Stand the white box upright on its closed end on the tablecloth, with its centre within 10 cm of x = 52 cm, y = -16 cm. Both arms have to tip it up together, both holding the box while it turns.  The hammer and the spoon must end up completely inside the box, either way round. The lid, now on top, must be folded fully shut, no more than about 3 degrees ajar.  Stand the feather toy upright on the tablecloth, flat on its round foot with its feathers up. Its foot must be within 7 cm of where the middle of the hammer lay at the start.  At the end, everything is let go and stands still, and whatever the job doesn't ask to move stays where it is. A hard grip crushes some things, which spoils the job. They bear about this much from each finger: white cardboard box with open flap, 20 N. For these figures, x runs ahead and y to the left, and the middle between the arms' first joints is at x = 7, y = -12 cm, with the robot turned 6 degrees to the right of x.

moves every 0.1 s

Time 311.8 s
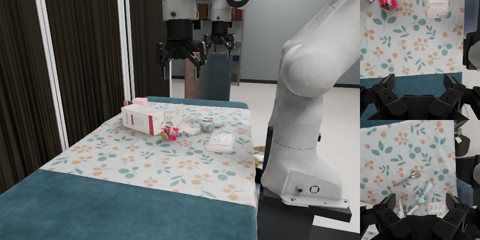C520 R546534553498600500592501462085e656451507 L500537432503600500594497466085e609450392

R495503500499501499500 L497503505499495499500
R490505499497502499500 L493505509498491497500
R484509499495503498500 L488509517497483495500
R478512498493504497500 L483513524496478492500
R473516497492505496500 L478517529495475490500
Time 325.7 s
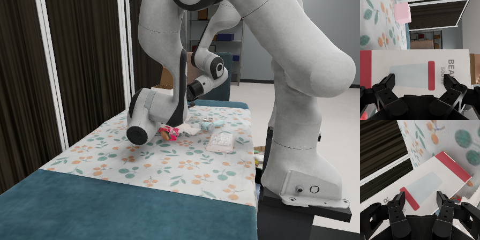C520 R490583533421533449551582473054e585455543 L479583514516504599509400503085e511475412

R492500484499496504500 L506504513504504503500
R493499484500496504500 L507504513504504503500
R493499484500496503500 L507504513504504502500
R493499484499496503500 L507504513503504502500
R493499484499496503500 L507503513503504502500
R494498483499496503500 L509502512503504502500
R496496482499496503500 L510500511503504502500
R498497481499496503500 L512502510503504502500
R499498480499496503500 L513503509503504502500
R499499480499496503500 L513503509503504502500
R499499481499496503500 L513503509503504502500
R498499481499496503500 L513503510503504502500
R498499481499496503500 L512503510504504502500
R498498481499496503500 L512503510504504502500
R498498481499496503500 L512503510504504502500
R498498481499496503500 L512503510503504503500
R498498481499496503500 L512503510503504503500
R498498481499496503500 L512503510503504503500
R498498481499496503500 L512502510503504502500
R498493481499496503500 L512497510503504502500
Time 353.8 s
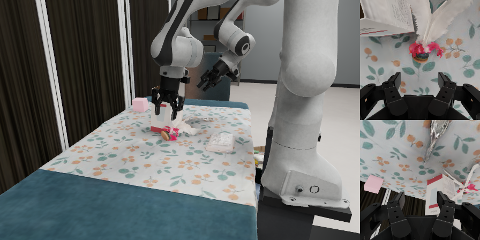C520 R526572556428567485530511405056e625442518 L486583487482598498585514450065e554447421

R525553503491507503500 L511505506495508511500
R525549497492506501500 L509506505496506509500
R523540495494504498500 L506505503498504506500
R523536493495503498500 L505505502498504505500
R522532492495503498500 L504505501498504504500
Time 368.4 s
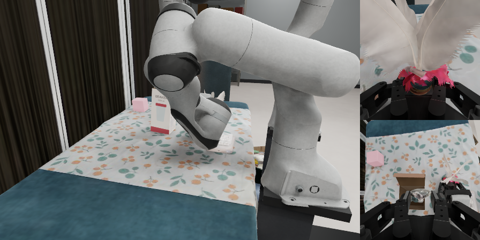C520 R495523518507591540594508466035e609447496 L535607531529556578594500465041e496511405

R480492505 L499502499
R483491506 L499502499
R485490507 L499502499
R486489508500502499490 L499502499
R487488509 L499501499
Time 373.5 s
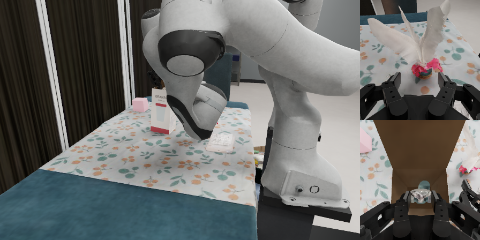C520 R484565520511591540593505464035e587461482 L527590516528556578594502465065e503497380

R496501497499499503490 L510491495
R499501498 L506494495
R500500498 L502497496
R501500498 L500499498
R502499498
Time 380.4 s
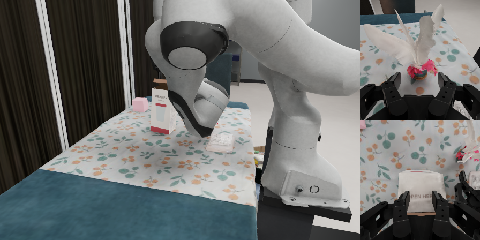C520 R485553522500600504594501466039e596447532 L529588514529557577594500465065e504495380

R496524489495502501500
R496523490496502501500
R497523491496502501500
R499524491496501500500
R500525490496501500500
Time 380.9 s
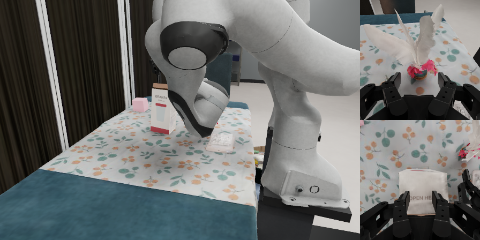C520 R484556522500600503594501466039e594448535 L529588514529557577594500465065e504495380

R500522491496501500500
R500520491497502500500
R500517491497502500500
R500516491497502501500
R500515491497501501500
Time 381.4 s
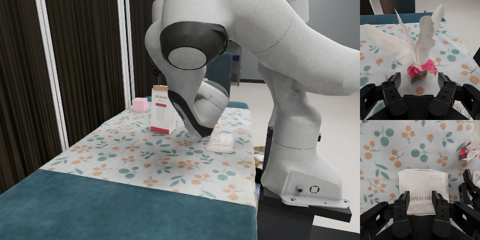C520 R483558522500600502594501465039e593449536 L529588514529557577594500465065e504495380

R501515492497501501500
R502514493497501500500
R502511495
R501506497
R501504498
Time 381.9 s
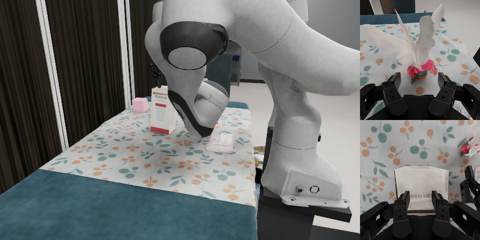C520 R483560520499600500594501465039e592449537 L529588514529557577594500465065e504495380

R502505499
R502505499
R502494499
R502484499
R504467505
R507450511
R512439525
R518435535
R518452528503498498500
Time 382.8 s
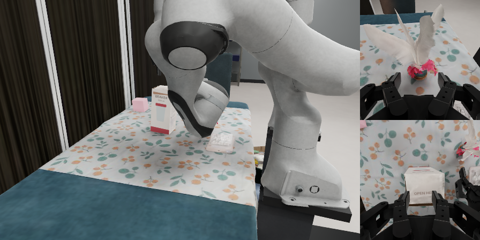C520 R484546527498600497593501463039e598446529 L529588514529557577594500465065e504495380

R516470516504498498500
R513486503503498498500
R511494496501498497500
R510497496500498497500
R509499497499498497500
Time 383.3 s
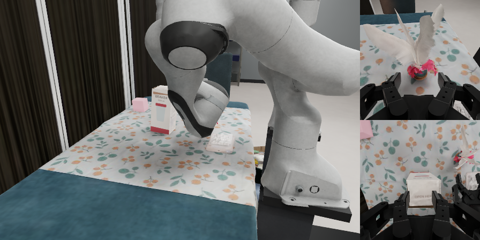C520 R486541529499600500593501464039e602445520 L529588514529557577594500465065e504495380

R507498498
R505498499
R503499500
R501499500
hold
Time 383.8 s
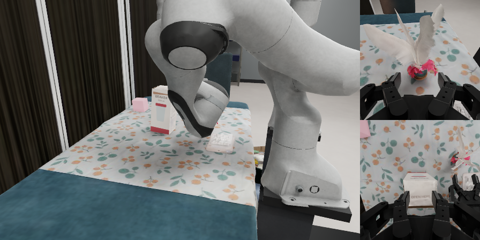C520 R488540529500600500594500465039e603445517 L529588514529557577594500465065e504495380

hold
hold
hold
hold
hold
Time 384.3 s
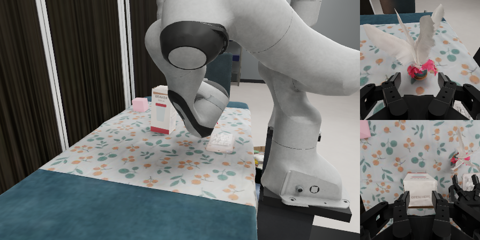C520 R488540529500600500594500465039e603445517 L529588514529557577594500465065e504495380

hold
hold
hold
hold
hold
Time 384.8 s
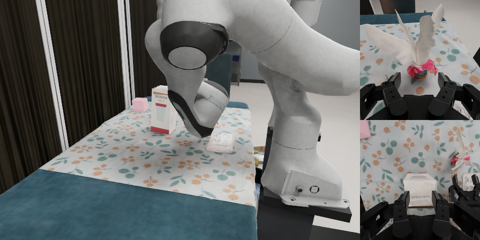C520 R488540529500600500594500465039e603445517 L529588514529557577594500465065e504495380

hold
hold
hold
hold
hold
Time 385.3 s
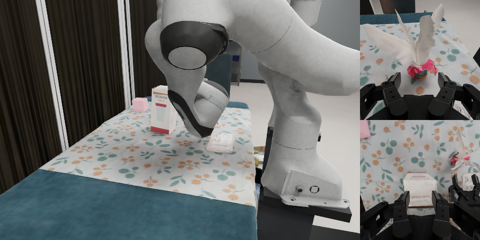C520 R488540529500600500594500465039e603445517 L528589514529557577594500465065e504495380

done
